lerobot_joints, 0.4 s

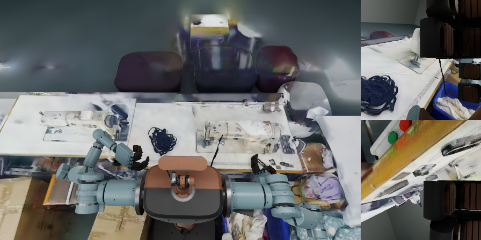R joints 86 -41 7 47 -119 -104 -65, 247 -524 7, 55 -68 -48, -77 -21 -60, 141, tips -78 -44 123, -123 -201 95, -99 -215 88, -14 -81 61, 5 -92 53. L joints -109 -45 -73 98 -143 -108 -45, 227 240 234, 58 -53 -62, -41 -85 33, 49, tips -74 75 108, -79 133 114, -57 146 113, -12 83 61, 8 92 53. Camera -166 -11 1276, 53 3 -85, 3 -100 -2
{"right_j1.pos": 86.2, "right_j2.pos": -41.4, "right_j3.pos": 7.0, "right_j4.pos": 46.8, "right_j5.pos": -119.2, "right_j6.pos": -104.0, "right_j7.pos": -65.1, "right_grip.pos": 97, "right_thumb_x.pos": -77.8, "right_thumb_y.pos": -43.7, "right_thumb_z.pos": 123.3, "right_index_x.pos": -123.2, "right_index_y.pos": -200.6, "right_index_z.pos": 95.2, "right_middle_x.pos": -99.2, "right_middle_y.pos": -215.0, "right_middle_z.pos": 88.5, "right_ring_x.pos": -14.2, "right_ring_y.pos": -81.5, "right_ring_z.pos": 61.3, "right_little_x.pos": 5.4, "right_little_y.pos": -91.8, "right_little_z.pos": 52.5, "left_j1.pos": -109.5, "left_j2.pos": -45.1, "left_j3.pos": -73.0, "left_j4.pos": 97.6, "left_j5.pos": -143.3, "left_j6.pos": -107.6, "left_j7.pos": -44.7, "left_grip.pos": 34, "left_thumb_x.pos": -74.2, "left_thumb_y.pos": 74.7, "left_thumb_z.pos": 107.5, "left_index_x.pos": -79.5, "left_index_y.pos": 132.7, "left_index_z.pos": 114.0, "left_middle_x.pos": -56.9, "left_middle_y.pos": 145.7, "left_middle_z.pos": 112.8, "left_ring_x.pos": -12.1, "left_ring_y.pos": 82.6, "left_ring_z.pos": 61.5, "left_little_x.pos": 8.3, "left_little_y.pos": 91.8, "left_little_z.pos": 53.5}

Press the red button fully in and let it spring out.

{"right_j1.pos": 86.8, "right_j2.pos": -42.3, "right_j3.pos": 6.9, "right_j4.pos": 44.2, "right_j5.pos": -119.0, "right_j6.pos": -104.5, "right_j7.pos": -63.3, "right_grip.pos": 100, "right_thumb_x.pos": -77.8, "right_thumb_y.pos": -43.7, "right_thumb_z.pos": 123.3, "right_index_x.pos": -123.2, "right_index_y.pos": -200.6, "right_index_z.pos": 95.2, "right_middle_x.pos": -99.2, "right_middle_y.pos": -215.0, "right_middle_z.pos": 88.5, "right_ring_x.pos": -14.2, "right_ring_y.pos": -81.7, "right_ring_z.pos": 61.8, "right_little_x.pos": 5.4, "right_little_y.pos": -91.9, "right_little_z.pos": 52.8, "left_j1.pos": -109.5, "left_j2.pos": -45.1, "left_j3.pos": -73.0, "left_j4.pos": 97.6, "left_j5.pos": -143.3, "left_j6.pos": -107.6, "left_j7.pos": -44.7, "left_grip.pos": 35, "left_thumb_x.pos": -74.1, "left_thumb_y.pos": 75.0, "left_thumb_z.pos": 107.3, "left_index_x.pos": -79.4, "left_index_y.pos": 132.5, "left_index_z.pos": 114.0, "left_middle_x.pos": -56.9, "left_middle_y.pos": 145.5, "left_middle_z.pos": 112.7, "left_ring_x.pos": -12.1, "left_ring_y.pos": 82.4, "left_ring_z.pos": 61.0, "left_little_x.pos": 8.3, "left_little_y.pos": 91.6, "left_little_z.pos": 52.9}
